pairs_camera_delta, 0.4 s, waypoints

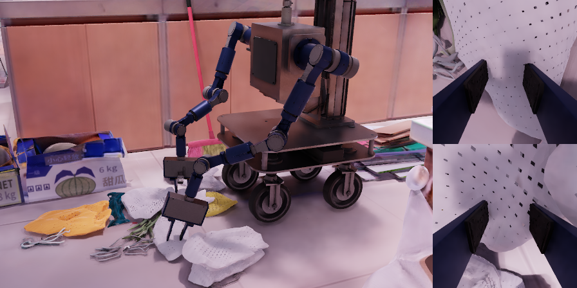R -153 226 2076, 0 94 35, -100 -2 6, 43. L -158 353 1735, -34 89 31, 94 28 21, 39. Camera 960, 0 -94 -34

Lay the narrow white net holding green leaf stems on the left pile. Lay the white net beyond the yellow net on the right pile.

R: position x=+0 y=+9 z=+2 rotation rx=+0.0 ry=+0.4 rz=+0.2 grip=-28 | L: position x=-6 y=+10 z=+3 rotation rx=+0.0 ry=+0.0 rz=+0.1 grip=-24
